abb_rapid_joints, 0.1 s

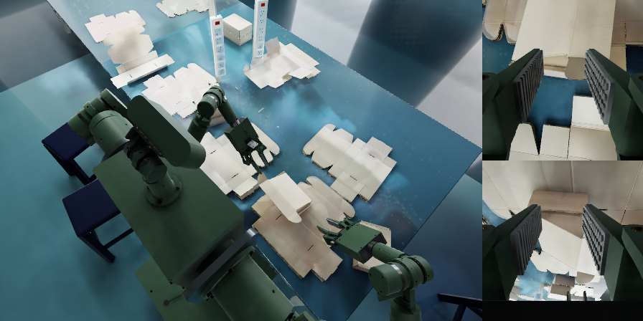R joints 136 -50 57 119 79 -90 -27, 366 -276 174, 17 56 -81, -98 13 -12, 35. L joints -105 -119 129 -123 -11 122 38, 369 43 179, 12 -60 -79, -99 -5 -11, 36. Camera -30 -261 1033, 36 38 -85, 73 -68 0
T_ROB_R: MoveAbsJ [135.8,-50.0,56.8,118.5,79.1,-90.2,-26.7], vmax, fine, tool0;
T_ROB_R: g_MoveTo 35.5;
T_ROB_L: MoveAbsJ [-105.2,-119.4,128.8,-122.9,-11.3,121.8,37.7], vmax, fine, tool0;
T_ROB_L: g_MoveTo 35.6;

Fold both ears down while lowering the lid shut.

T_ROB_R: MoveAbsJ [134.8,-51.8,54.3,122.0,75.6,-89.1,-21.5], vmax, fine, tool0;
T_ROB_R: g_MoveTo 21.4;
T_ROB_L: MoveAbsJ [-106.2,-117.7,129.6,-122.1,-13.7,121.2,36.8], vmax, fine, tool0;
T_ROB_L: g_MoveTo 21.4;
